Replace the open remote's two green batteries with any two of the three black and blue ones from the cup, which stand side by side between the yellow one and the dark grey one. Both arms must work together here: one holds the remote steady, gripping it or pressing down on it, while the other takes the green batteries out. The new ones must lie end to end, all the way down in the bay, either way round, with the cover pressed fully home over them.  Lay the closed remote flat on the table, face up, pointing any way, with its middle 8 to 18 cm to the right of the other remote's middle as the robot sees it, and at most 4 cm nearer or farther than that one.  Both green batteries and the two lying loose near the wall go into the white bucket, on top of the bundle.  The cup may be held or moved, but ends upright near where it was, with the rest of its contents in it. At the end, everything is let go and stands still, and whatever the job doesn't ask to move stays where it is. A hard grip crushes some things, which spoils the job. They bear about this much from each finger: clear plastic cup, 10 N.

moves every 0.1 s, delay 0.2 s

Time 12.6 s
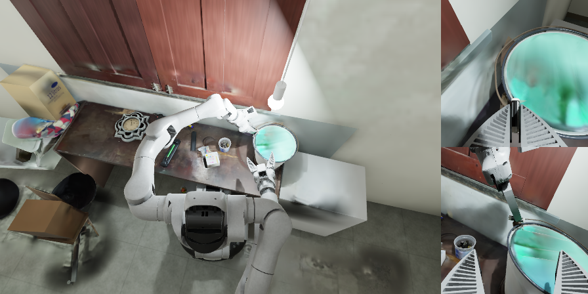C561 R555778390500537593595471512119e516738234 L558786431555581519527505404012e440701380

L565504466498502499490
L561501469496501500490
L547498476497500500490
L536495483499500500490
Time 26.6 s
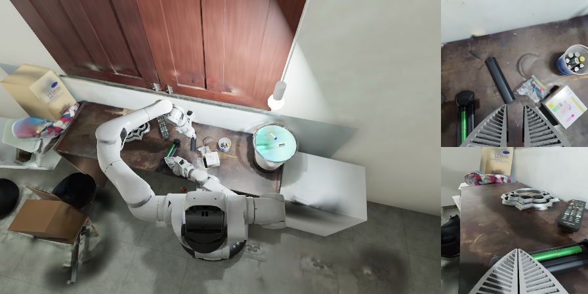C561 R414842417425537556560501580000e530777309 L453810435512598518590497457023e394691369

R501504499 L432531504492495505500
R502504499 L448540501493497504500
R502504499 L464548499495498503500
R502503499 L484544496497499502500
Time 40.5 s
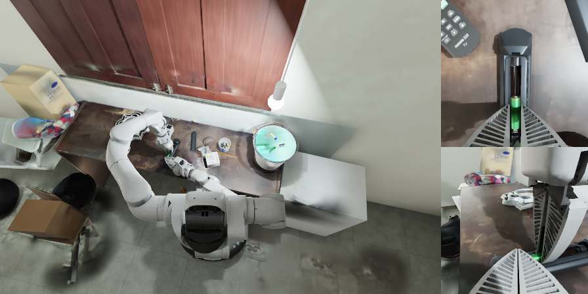C561 R414842416426537556560500580000e530777308 L419845428500600500593500464013e403701375

R500502500 L500490500
R501502500 L502475500
R501502500 L505463499
R500502500 L528460499503503498490
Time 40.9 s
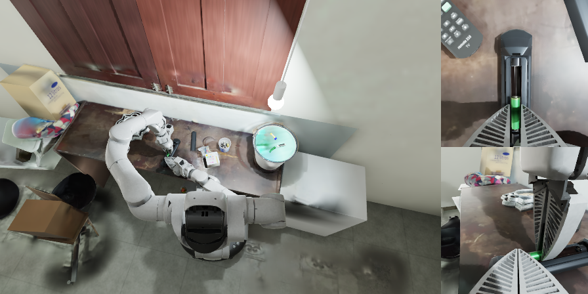C561 R414842416425536556560500580000e530777308 L419842427500600500593500464013e402698374

R500502500 L549462498505505496490
R501502500 L563464498506505495490
R501502500 L565465500507505495490
R500501500 L567466499508506495490e495492496
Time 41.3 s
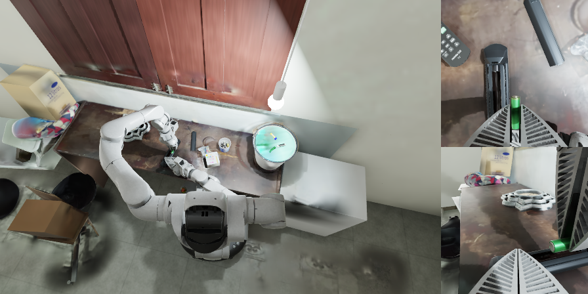C561 R414842416425536556560500580000e530777308 L435827426503600505591499459013e398691371

R499499501 L566466498507506495490e498496498
R502492499 L565470493506506495490
R505485497 L566471493506506495490
R514472491 L568468495506506495490
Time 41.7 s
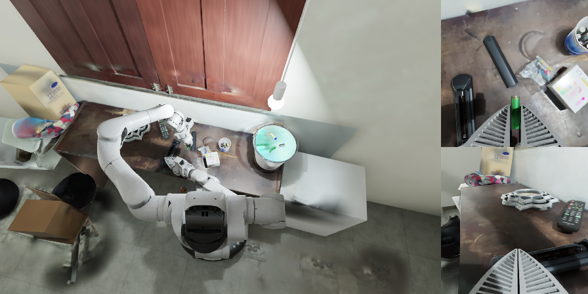C561 R415841416426537556560500580000e532778307 L460814425511598515588498452013e398687371

R522464486 L568467497507506495490
R529466480 L568467497507506495490
R532471477 L568467495506506495490
R528478479 L568467495507506495490
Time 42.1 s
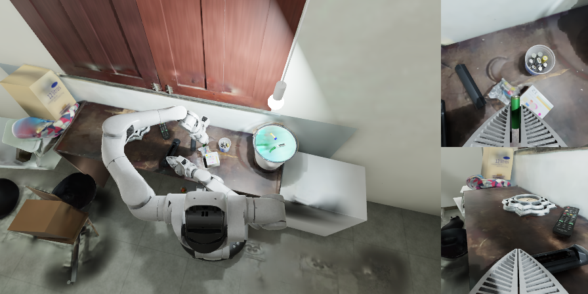C561 R422829411426537556560500580000e541780300 L487802424518595523584497445013e405684374

R522482482e519499477 L568467495507506495490
R512489491e507499486 L567468494506506496490
R504495497 L567468494506507496490
R500497501 L569472494507507495490
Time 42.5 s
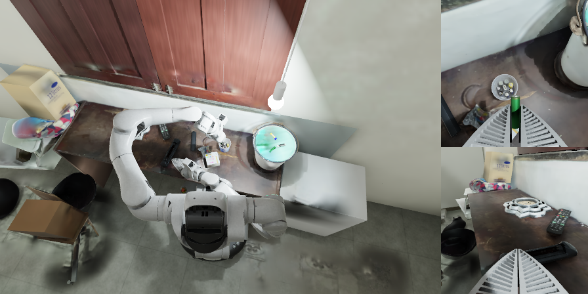C561 R431823403426537555560501580000e549780292 L513789422527592530579497439013e416680377

R500496503 L570476493507506495490e545485502
R500496503 L571490491506505496490e552491501
R500496503 L573500490506505496490
R499497502 L568513487505505497490
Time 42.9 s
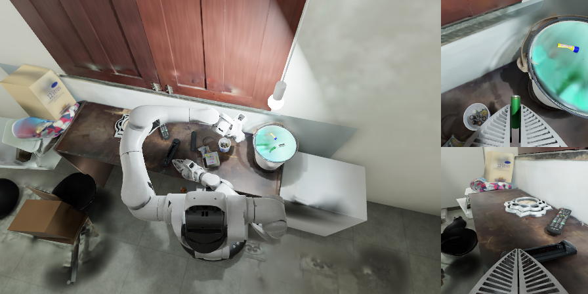C561 R431823403426538555560501580000e550780291 L540781420535586536574498433013e433678378

R499498502 L562521484504505497490
R500498501 L547518486503504498490
L535514489501503498490
L518507494500501499514e518500495
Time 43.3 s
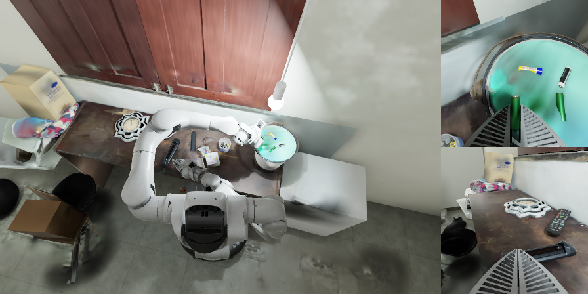C561 R431823403426537556560501580000e549780291 L561786417540583540571500429013e449681377

L506503496500500500513e508496497
L502499498500500500511
hold
hold
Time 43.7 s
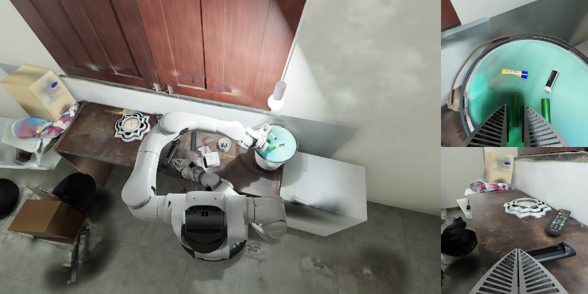C561 R431823404426537556560501580000e549780291 L568788415541582540570500428023e456682376

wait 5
L493492500500502500500
L486483500500504500500
L471482503500506500500
L460485505500507500500
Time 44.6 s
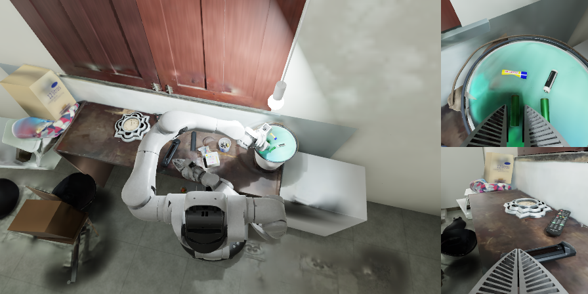C561 R431822404426537556560501580000e549780291 L566785415543582539568500427023e451680376

L464490508501505501500
L473495506501503501500
L479498504500503501500
L479498503500503501500
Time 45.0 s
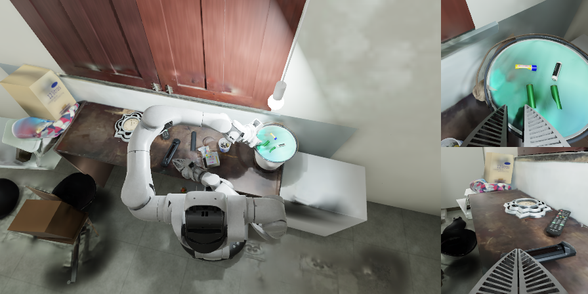C561 R431822404426537556560501580000e549780291 L554780416546581536562499422023e439675378

L465496505501505501500
L452495506501508501500
L437495509500509501500
L428495509500509501500e429505484
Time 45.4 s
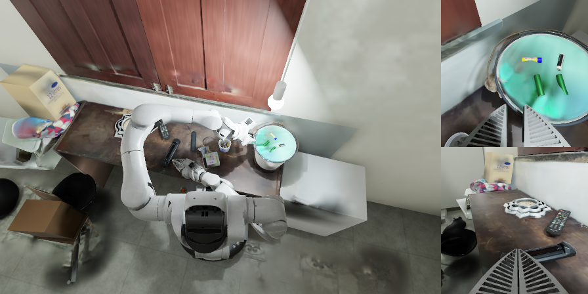C561 R431822404426537556560501580000e550780291 L542779417548581532556500417023e425674376

R503500501500498498500 L423496508500509501500e427511478
R507499502501495496500 L421500506499509501500
R517500506502491491500 L421500505499509501500
R523500508503487488500 L422498506500509500500
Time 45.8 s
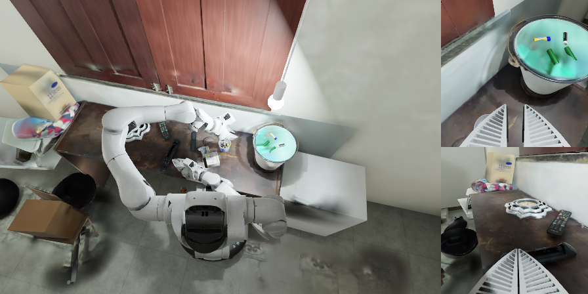C561 R431822404425538554558499581000e551780293 L519776420552581526544500410023e404674370

R533498513505482484500 L423498506499509500500e452513462
R540497516507478481500 L424497506499509501500e459515463
R545496519508476479500 L424502504499508501500
R545496519508475478500 L425503504499508500500
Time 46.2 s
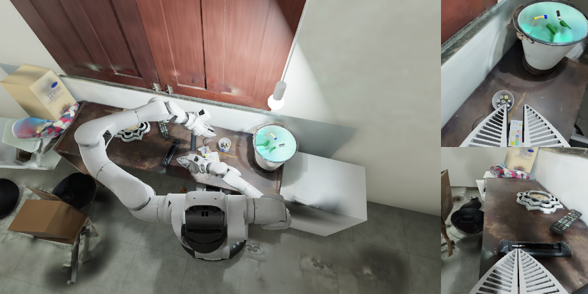C561 R441821405422549539537487592000e562778308 L490775423555581518529501404023e383677357

R546495523508476478500 L428510504500507499500
R545493524508476479500e515466557 L430517503500507500500
R544491523508476479500e508465552 L435532497500506500500
R542492520508476480500 L441542494500505500500e489525487
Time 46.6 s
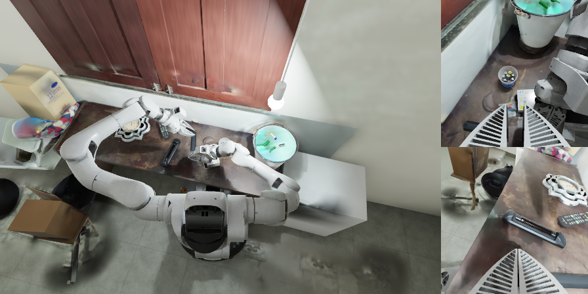C561 R460820410432572514491473596000e574765335 L458778424557582509515500401023e372683345

R542491521508475480500 L448548491499504500500e493525492
R542491522508475480500 L452552487498503500500
R541491524508475480500e494456542 L463540490
R541494524507475480500e491456538 L473529493499501501500
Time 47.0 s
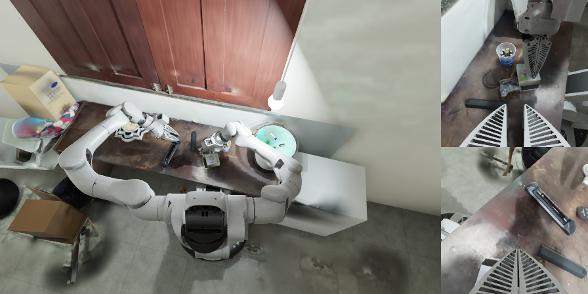C561 R476819415450586501455473585000e575753350 L439792423558581506509501400023e369689341

R543495533508476481500 L486516496
R544502537508475481500 L494508497
R542513537506477482500e472467526 L498503498
R540515543506480484500 L498503498
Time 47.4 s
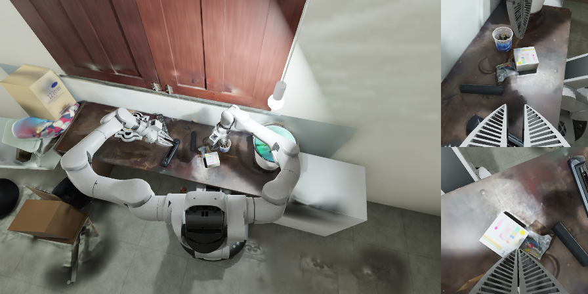C561 R496821425480598496419487558000e569737365 L431801421558582504507500400023e369693342

R528511537505485489500 L498503498
R518511523503489492500 L498502498
R508507510501495496500e486492505 L499502499
R501503502e497493503
